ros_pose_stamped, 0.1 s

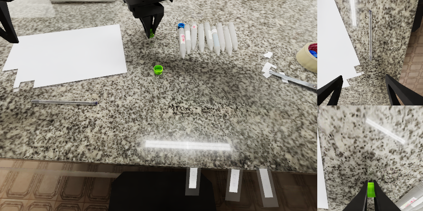R 587 52 22, -2 -2 -100, 42 -91 1, 9. L 388 265 119, 1 0 -100, -100 3 -1, 69. Base. Camera 220 27 258, 50 0 -87, 1 -100 1
right_pose: {position: {x: 0.5873, y: 0.0519, z: 0.0223}, orientation: {x: 0.976, y: 0.215, z: -0.013, w: 0.008}}
right_gripper: {position: 0.0091}
left_pose: {position: {x: 0.3880, y: 0.2651, z: 0.1191}, orientation: {x: -0.695, y: 0.719, z: -0.003, w: 0.006}}
left_gripper: {position: 0.0693}
base: {forward: 0.0000, left: 0.0000, turn_left: 0.000}

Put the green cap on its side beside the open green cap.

right_pose: {position: {x: 0.5887, y: 0.0511, z: 0.0391}, orientation: {x: 0.976, y: 0.216, z: -0.007, w: 0.012}}
right_gripper: {position: 0.0000}
left_pose: {position: {x: 0.3880, y: 0.2651, z: 0.1190}, orientation: {x: -0.694, y: 0.719, z: -0.003, w: 0.006}}
left_gripper: {position: 0.0696}
